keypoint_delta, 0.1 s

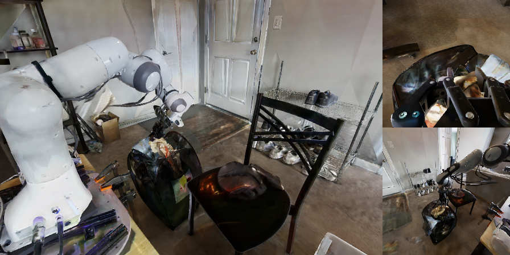R -252 590 1021, -69 70 -16, -35 -13 93, 40. Camera 483, -1 46 89, 100 2 0

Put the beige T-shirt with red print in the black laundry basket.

R504525501496502526512507475
